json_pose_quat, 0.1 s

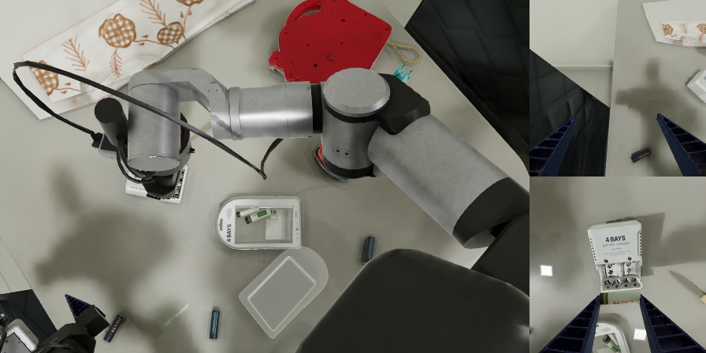R 482 -81 83, 11 7 -99, 47 -88 -1, 50. L 441 224 189, 80 -10 -59, -15 -99 -3, 103. Camera 168 32 1081, 18 -21 -96, -75 -66 0
{"right": {"position": [0.482, -0.081, 0.083], "rotation": [0.019, -0.968, -0.242, -0.064], "gripper": 0.050}, "left": {"position": [0.441, 0.224, 0.189], "rotation": [0.022, 0.888, -0.072, 0.455], "gripper": 0.103}}

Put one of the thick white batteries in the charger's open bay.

{"right": {"position": [0.495, -0.078, 0.081], "rotation": [0.019, -0.961, -0.269, -0.068], "gripper": 0.038}}
